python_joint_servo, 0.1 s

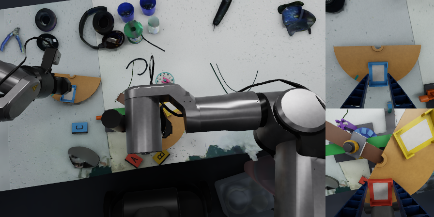R joints -76 -37 72 -107 -73 88 5, 288 -27 162, -1 0 -100, -13 -99 0, 50. L joints -63 53 -71 -69 -105 -56 -111, 488 271 76, 24 -3 -97, -20 -98 -2, 37. Camera 241 -57 859, 17 -2 -99, -11 -99 0
right.servo_j([-1.327, -0.643, 1.250, -1.875, -1.269, 1.544, 0.090])
right.gripper.move(0.050)
left.servo_j([-1.100, 0.929, -1.231, -1.202, -1.826, -0.969, -1.932])
left.gripper.move(0.037)

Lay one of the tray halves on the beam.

right.servo_j([-1.337, -0.632, 1.253, -1.852, -1.271, 1.540, 0.082])
right.gripper.move(0.038)
left.gripper.move(0.036)
